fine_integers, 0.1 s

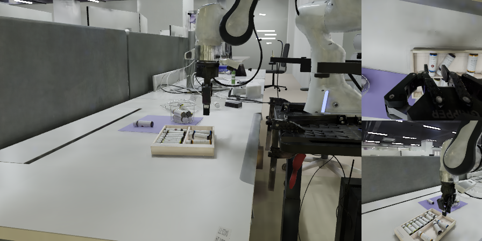R 403 168 94, 0 0 -100, -11 99 0, 35. Camera 228 1377 306, 21 -96 -20, -98 -21 0
40338,16788,9418,-1806,31327,40,3510

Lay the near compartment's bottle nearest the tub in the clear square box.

40485,16754,9205,-1843,31382,8,3546
